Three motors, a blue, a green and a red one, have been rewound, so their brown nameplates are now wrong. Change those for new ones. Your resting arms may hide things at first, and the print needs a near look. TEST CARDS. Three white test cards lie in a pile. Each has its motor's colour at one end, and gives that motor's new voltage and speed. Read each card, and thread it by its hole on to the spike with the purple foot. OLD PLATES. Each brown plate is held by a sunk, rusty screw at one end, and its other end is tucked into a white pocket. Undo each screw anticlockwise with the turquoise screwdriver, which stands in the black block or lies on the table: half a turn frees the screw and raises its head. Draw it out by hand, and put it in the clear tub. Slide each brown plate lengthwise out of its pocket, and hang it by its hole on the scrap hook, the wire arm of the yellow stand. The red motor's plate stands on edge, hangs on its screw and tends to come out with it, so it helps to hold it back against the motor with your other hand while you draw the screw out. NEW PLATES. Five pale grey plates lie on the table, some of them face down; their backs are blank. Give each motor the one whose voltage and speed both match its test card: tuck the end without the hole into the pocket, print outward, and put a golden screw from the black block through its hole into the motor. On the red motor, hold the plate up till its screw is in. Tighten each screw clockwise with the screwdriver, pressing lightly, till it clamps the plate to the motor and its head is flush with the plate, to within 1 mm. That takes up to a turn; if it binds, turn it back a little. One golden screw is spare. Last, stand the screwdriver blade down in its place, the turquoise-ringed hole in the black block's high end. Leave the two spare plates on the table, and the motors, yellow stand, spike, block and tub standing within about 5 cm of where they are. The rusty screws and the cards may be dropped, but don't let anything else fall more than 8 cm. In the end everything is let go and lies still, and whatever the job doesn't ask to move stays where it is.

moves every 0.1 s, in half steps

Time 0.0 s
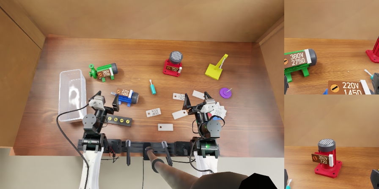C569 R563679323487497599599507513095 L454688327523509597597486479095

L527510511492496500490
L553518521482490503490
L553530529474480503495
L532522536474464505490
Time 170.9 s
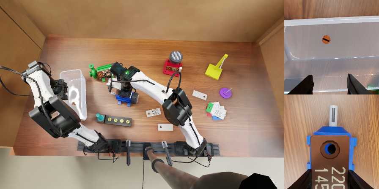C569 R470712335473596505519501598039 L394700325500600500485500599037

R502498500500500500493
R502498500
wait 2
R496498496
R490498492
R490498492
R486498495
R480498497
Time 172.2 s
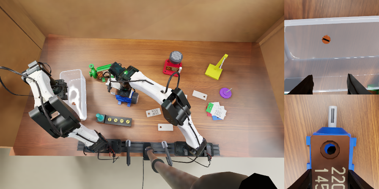C569 R469712335475597505519500598040 L394700325500600500485500599037

R472498501
R482498501
R486498505
R486498505
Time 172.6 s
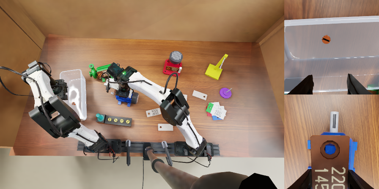C569 R467712335474596505519499598040 L394700325500600500485500599037

R488498503
R492498500
R494498500
R494498500
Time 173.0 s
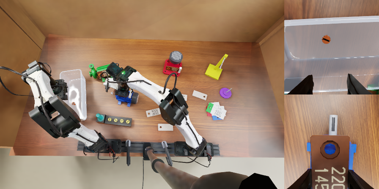C569 R466712336474596506519499598040 L394700325500600500485500599037

R496498498
hold
hold
hold
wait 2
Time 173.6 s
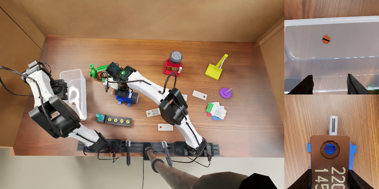C569 R466712336474596505519500598040 L394700325500600500485500599037

hold
hold
hold
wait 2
R502476502
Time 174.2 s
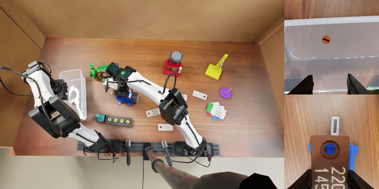C569 R466712335474596504519501598040 L394700325500600500485500599037

R504454502
R527450513510512506490
R551458522519522511490
R569464517518524507490
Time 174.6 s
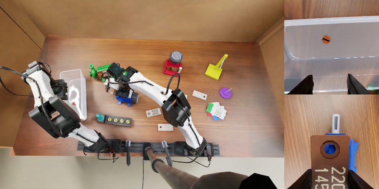C569 R467709334471595507522500598040 L394700325500600500485500599037

R585452524522530507490
R606454533526534507490
R598462535526534507490
R602466531524536505490
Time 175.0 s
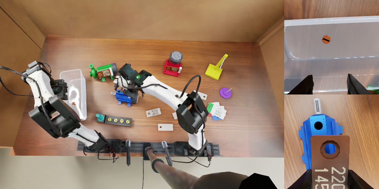C569 R479705336468592520535492593040 L394700325500600500485500599037

R602470529526536507490
R597472527524534505490
R601470527524536505490
R604470529526538507490
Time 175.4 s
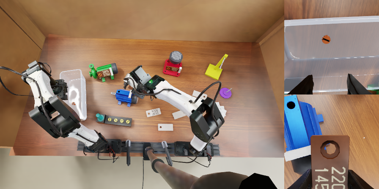C569 R491703339467588534549485586040 L394700325500600500485500599037

R597474525524534505490
R601474525524536505490
R605474525526538507490
R599478523524536505490
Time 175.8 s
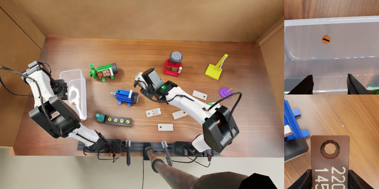C569 R503701341469582548562479576040 L394700325500600500485500599037

R603476523524536505490
R605476523526538507490
R601480519524536505490
R603480519524536505490
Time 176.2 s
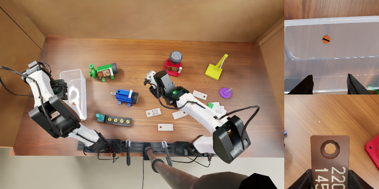C569 R516698344473575561574476563040 L394700325500600500485500599037

R607482519524538505490
R601484515522536503490
R603484513524538505490
R607486515524538505490
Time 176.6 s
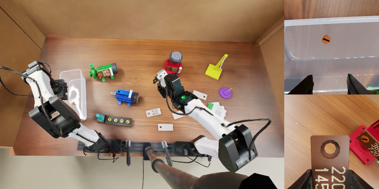C569 R528696347479566572583473549040 L394700325500600500485500599037

R603492511520536505490
R603494511522536505490
R605496509522538505490
R600498505520536503490
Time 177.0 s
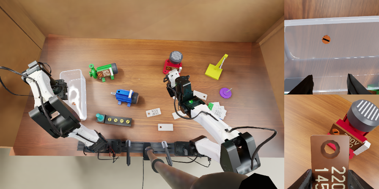C569 R541696349488557581591473532040 L394700325500600500485500599037

R602500505520536505490
R606498505522538507490
R598500501518536505490
R598502501518536505490
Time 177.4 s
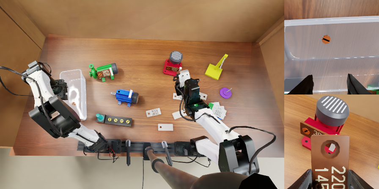C569 R554696352498548588596476515040 L394700325500600500485500599037

R602500503522538507490
R596504499518534507490
R598516495514534507490
R602518495514536507490
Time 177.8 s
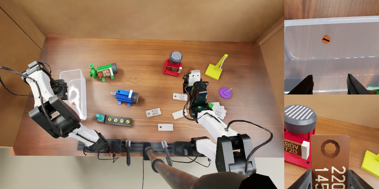C569 R565694354509537593598479499040 L394700325500600500485500599037

R590518494512532507490
R588520494512532507490
R594516495514534509490
R588518492512532509490
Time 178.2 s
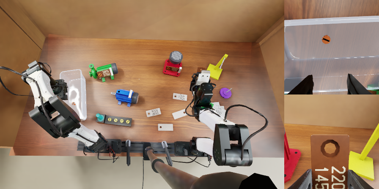C569 R580695357523527594597486480040 L394700325500600500485500599037

R590518490512534509490
R594516491517536511490
R590516490512534509490
R586518488510532510490
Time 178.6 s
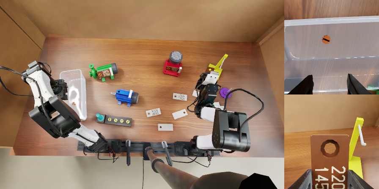C569 R592697358534521592594493467040 L394700325500600500485500599037

R580508492512530507490
R574504496512528507490
R566498499512526505490
R552484499514522501490
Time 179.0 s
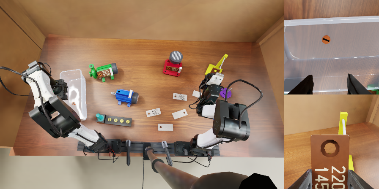C569 R599700359541519589591498458040 L394700325500600500485500599037

R544486502510516500490
R538490504508514500490
R536492506508512500490
R530492507508510500490
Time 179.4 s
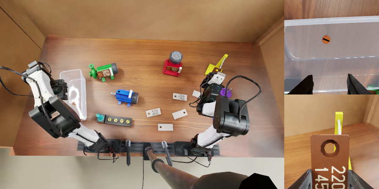C569 R602702361543518588590500456040 L394700325500600500485500599037

R530492507506510498490
R528490507506508498490
R528488507506508498490
R526486501506508498490
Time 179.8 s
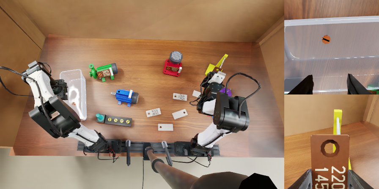C569 R603703363544518588589500455040 L394700325500600500485500599037

R524482499508508498490
R522482495508508498490
R522482495506508498490
R522482495506508498490
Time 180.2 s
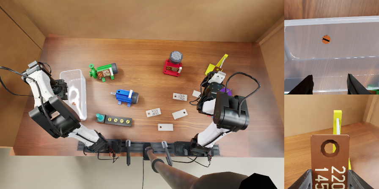C569 R604703363544518588589500455040 L394700325500600500485500599037

R522482495506508498490
R516484495506506498490
R510486498
R506490498
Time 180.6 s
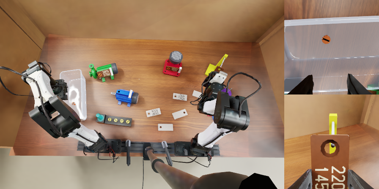C569 R605702363546516587589500454040 L394700325500600500485500599037

R504492498
R504492498
R504494498
R502494500
R502494500
R500494500
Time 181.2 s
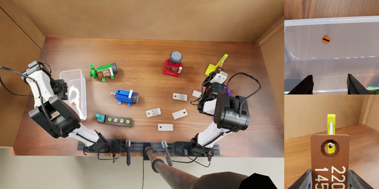C569 R606702362547516587588500453040 L394700325500600500485500599037

R500494500
hold
hold
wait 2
R502502502490500504490
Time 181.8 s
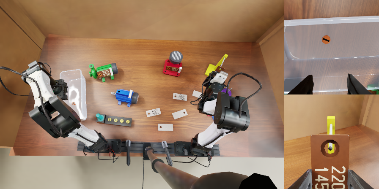C569 R606702362547516587588500452040 L394700325500600500485500599037

R502502506483500511490
R502494506490500508490
R502486506
R500502504
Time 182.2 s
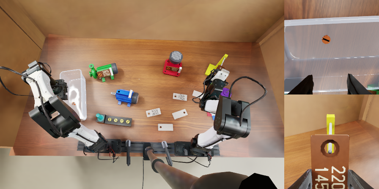C569 R606700363547522586588500452040 L394700325500600500485500599037

R500510502
R500512504
R500514506
R500516506
R500518506
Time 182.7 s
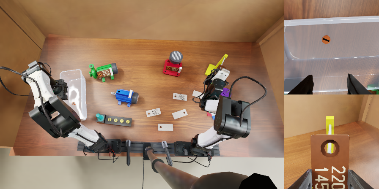C569 R607700363547521586588500452040 L394700325500600500485500599037

R500522506
R500524508
R500526506494498502490
R498524504494498502490
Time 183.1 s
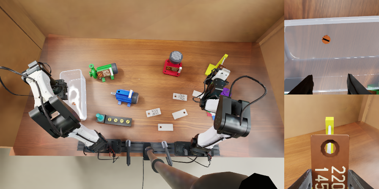C569 R607700364547521586587500452040 L394700325500600500485500599037

R498524504496498502490
R498524504494498502490
R498526502494498504490
R498524500494498504490
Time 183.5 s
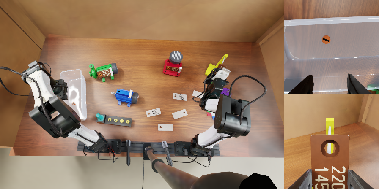C569 R607699365547520586587501452040 L394700325500600500485500599037

R496524500494498502490
R498522498494498502490
R498518496
R498508496
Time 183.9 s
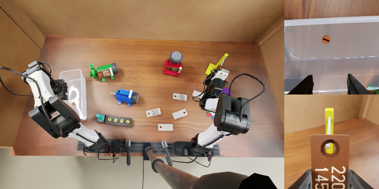C569 R608703365547524585587500452040 L394700325500600500485500599037

R496494498
R498494498
R498494498
R498494498
R498494498
R498496498
R498496498
R498496498
R498496498
R498496498
R498496498
hold
